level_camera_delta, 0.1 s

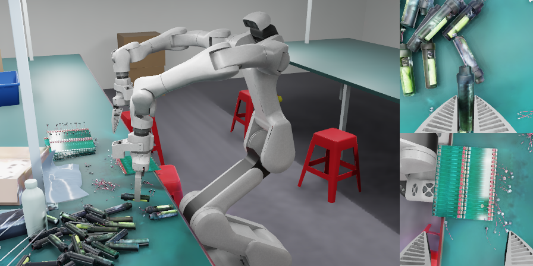R -334 700 1966, 6 99 -13, -90 0 -43, 119. L -222 763 1436, -9 100 0, -7 0 100, 23. Base. Camera 830, 0 34 94, 100 0 0

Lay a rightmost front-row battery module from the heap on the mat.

R500500500500500500500 L511501508500495498492 B500500500
